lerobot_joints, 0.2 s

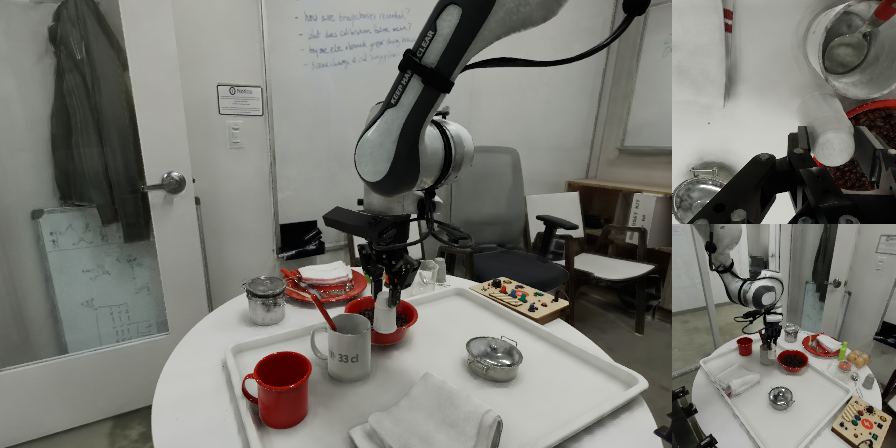R joints 14 41 -3 -110 4 151 88, 611 119 151, 1 0 -100, 98 19 1, 34. Camera 127 475 446, 86 -45 -25, -47 -88 -1
{"j1.pos": 14.3, "j2.pos": 41.1, "j3.pos": -3.1, "j4.pos": -109.7, "j5.pos": 4.2, "j6.pos": 150.8, "j7.pos": 87.7, "grip.pos": 41}

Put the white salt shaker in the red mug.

{"j1.pos": 17.4, "j2.pos": 32.9, "j3.pos": -4.1, "j4.pos": -115.8, "j5.pos": 3.8, "j6.pos": 148.5, "j7.pos": 90.7, "grip.pos": 0}
